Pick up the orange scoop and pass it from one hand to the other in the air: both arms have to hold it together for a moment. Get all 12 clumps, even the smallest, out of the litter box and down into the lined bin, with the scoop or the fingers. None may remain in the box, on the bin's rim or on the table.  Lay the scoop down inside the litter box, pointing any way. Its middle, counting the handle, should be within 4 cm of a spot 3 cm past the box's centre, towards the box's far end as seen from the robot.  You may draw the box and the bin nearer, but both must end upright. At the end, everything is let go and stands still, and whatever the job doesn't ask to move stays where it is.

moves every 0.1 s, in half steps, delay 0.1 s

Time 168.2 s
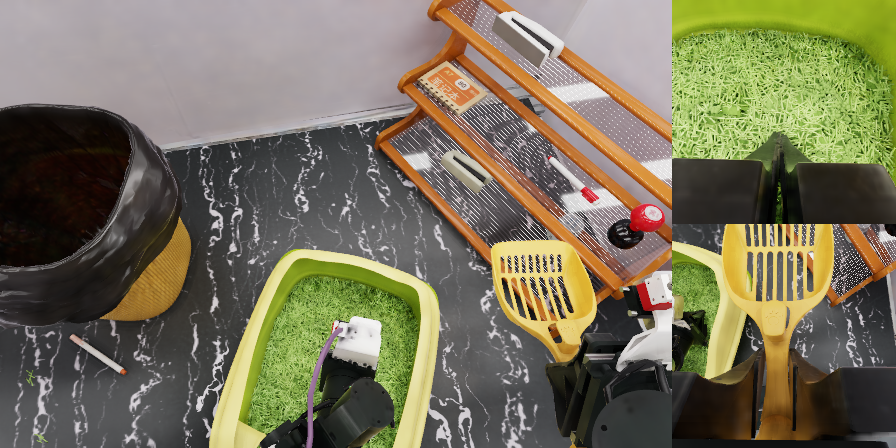C564 R557612265496564576600500505023 L507681286520548585597501477000

L502500496
hold
hold
hold
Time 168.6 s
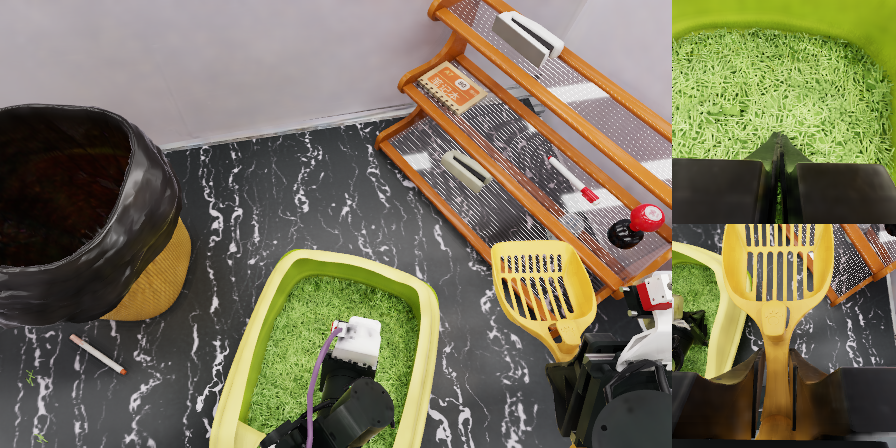C564 R557612265496564576600500505023 L507681286520548585597500477000

L499498498500502500540
L499496498498502501540
L499496498498502501540
L497498497500500503525
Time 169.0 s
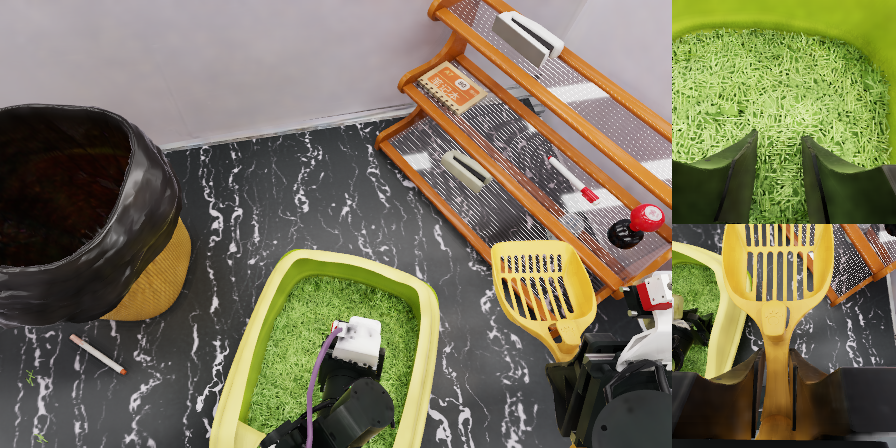C564 R557612265496564576600500505023 L507681286521548585597499477039

L496492517500500503521
L492488536500500503511
L490494549
L491500559
